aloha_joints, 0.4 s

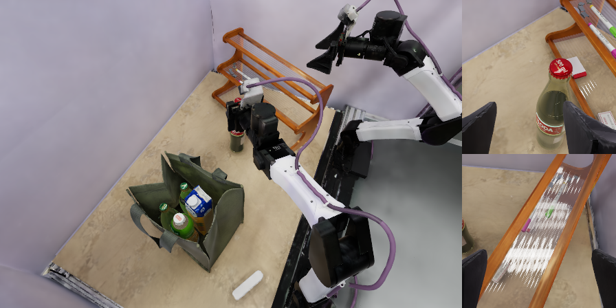R joints -13 40 68 -37 -11 -8, 244 -328 398, 99 -2 -17, 0 -99 11, 90. L joints -42 96 78 12 0 0, 399 -64 314, 72 -68 -12, -68 -73 0, 58. Camera 177 438 874, 25 -50 -83, -90 -44 0
[-0.734, 1.681, 1.362, 0.216, 0.008, -0.003, 0.64, -0.222, 0.698, 1.182, -0.644, -0.200, -0.142, 1.00]

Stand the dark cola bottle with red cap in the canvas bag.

[-0.782, 1.793, 1.396, 0.412, -0.036, 0.007, 0.64, -0.222, 0.698, 1.182, -0.644, -0.200, -0.142, 1.00]
